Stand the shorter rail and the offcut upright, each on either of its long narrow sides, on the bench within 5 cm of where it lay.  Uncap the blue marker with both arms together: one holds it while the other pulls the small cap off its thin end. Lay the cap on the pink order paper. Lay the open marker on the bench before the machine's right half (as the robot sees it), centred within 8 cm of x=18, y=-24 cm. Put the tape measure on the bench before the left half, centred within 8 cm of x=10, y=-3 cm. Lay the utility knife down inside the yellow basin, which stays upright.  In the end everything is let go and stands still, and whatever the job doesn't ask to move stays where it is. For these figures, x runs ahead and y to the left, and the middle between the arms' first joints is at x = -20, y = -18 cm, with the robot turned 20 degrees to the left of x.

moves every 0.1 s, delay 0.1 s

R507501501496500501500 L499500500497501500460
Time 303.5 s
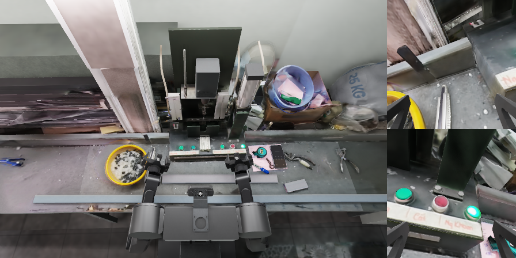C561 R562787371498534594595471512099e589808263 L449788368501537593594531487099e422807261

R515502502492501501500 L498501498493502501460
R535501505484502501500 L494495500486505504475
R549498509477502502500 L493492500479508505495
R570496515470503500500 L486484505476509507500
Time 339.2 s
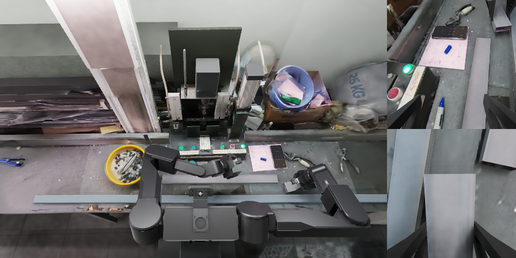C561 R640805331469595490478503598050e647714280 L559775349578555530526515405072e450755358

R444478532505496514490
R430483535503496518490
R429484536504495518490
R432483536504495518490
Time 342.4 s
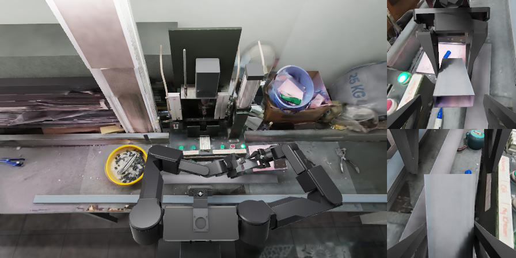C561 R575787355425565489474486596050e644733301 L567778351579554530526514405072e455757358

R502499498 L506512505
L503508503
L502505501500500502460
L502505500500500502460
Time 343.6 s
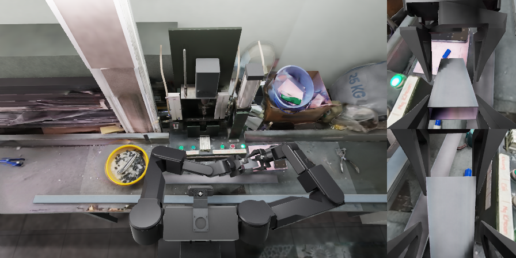C561 R576787354425566489474487596069e644730301 L568781352578555530526515405049e458757358

hold
hold
hold
L500499499508505502490
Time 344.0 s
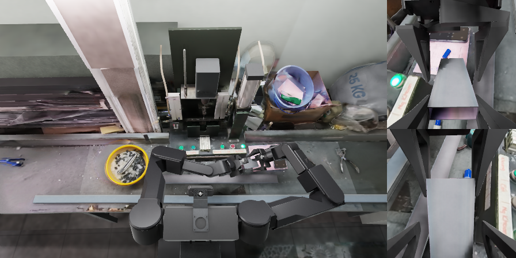C561 R576787355426566489474486596072e644730301 L568781352578555530526515405049e458755358

L500499499515510505490
L499500502530520511490
L498499506541527514490e504445515
L496502508545528517490e508440512
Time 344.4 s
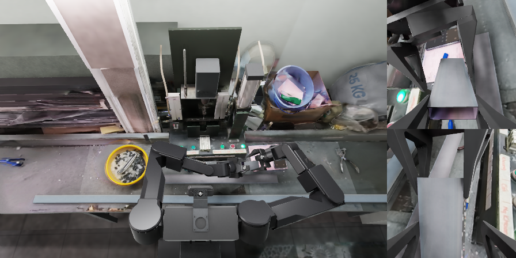C561 R576787354426566489474487596072e644730301 L569781350579554528501546411049e459746361

L497503508544527517490
Re500492501 L499502505544528517490
Re500491501 L501498504544529516490
R501500499500500500475 L499501503532521513490e516465497
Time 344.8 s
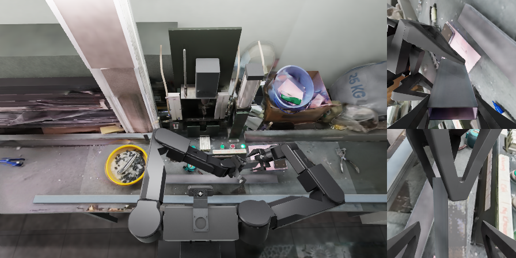C561 R576787355426566489474486596072e644729302 L569781351579554529452584475049e465722364

R501501498500500500475 L499502504522513509490e508484498
R502501499500500500486 L501500503509505502490
L501499502
R502501500501500499460
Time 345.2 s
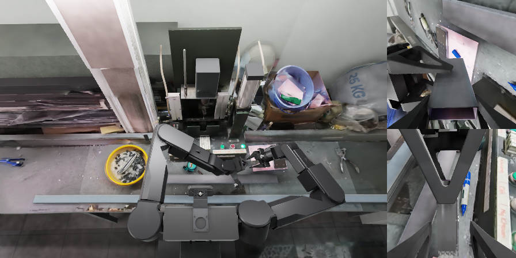C561 R575786355425565489474486596045e644729302 L568781352578555530444583497049e469715363

R502502499500500499460
R500501498500500500469
R500500500500500500482
R500500500500500500482
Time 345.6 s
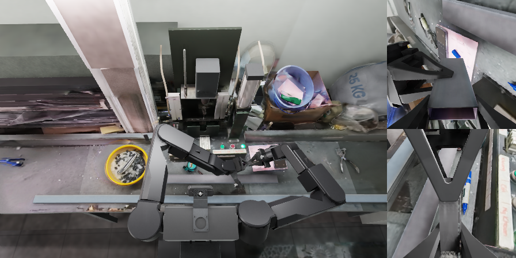C561 R576787354425565489474486596019e644728302 L568781352578555530443582497049e469715363

R500500501500500500482
L500500501500500500525
L500500501500500500525
L500500501500500500523
